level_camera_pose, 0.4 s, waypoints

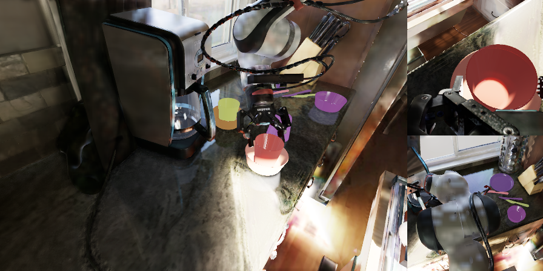R 184 372 444, 13 70 -71, -98 -2 -20, 88. Camera 442, 1 61 79, 100 -2 0
R546593361513570429402498480088

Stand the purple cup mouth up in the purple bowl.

R545590363
